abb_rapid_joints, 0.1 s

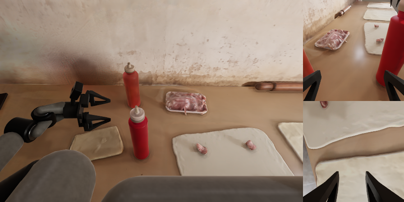R joints -49 108 -77 -92 11 -31 -49, 238 -500 130, 4 25 -97, 99 -15 1, 37. L joints 32 71 28 -120 54 -7 -73, 417 222 164, 19 -96 -21, -98 -20 0, 89. Torso joints 707. Base. Camera 65 61 573, 70 0 -72, 0 -100 0
T_ROB_R: MoveAbsJ [-48.7,108.3,-77.0,-91.5,10.6,-30.7,-48.7], vmax, fine, tool0;
T_ROB_R: g_MoveTo 37.2;
T_ROB_L: MoveAbsJ [31.6,71.4,27.8,-119.5,54.3,-7.2,-73.2], vmax, fine, tool0;
T_ROB_L: g_MoveTo 89.3;
Set_torso [707.1];
Set_base [0.0,0.0,0.0];

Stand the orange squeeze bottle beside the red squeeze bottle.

T_ROB_R: g_MoveTo 37.4;
T_ROB_L: MoveAbsJ [28.8,70.3,25.3,-118.8,53.6,-5.7,-67.3], vmax, fine, tool0;
T_ROB_L: g_MoveTo 89.5;
